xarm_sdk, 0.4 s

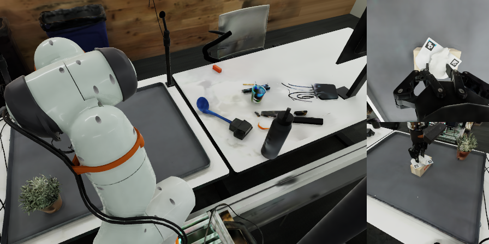R 550 100 79, 0 1 -100, 99 -13 0, 51. Camera -210 -4 880, 62 -26 -74, -39 -92 -1
arm.set_servo_cartesian([550.2, 100.2, 79.4, -179.9, -0.5, 82.3])
arm.set_gripper_position(487)

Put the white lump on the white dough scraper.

arm.set_servo_cartesian([548.7, 98.7, 80.7, -179.9, -0.2, 82.5])
arm.set_gripper_position(113)
